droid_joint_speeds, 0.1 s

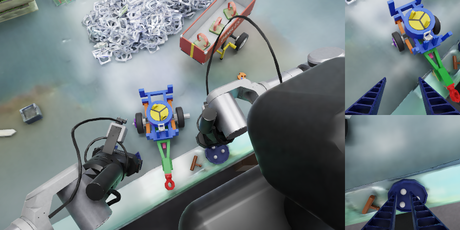R joints -53 -39 72 -114 -53 86 10, 221 -81 26, 1 0 -100, -26 -97 0, 27. L joints -68 95 -92 -139 40 30 45, 312 185 153, 40 -41 -82, -71 -71 0, 65. Camera 92 151 918, 31 -17 -94, -48 -88 0

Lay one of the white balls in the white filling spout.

[0.02, 0.04, 0.03, 0.09, 0.03, -0.06, -0.04, 0.74, 0.00, 0.00, 0.00, 0.00, 0.00, 0.00, 0.00, 0.37]
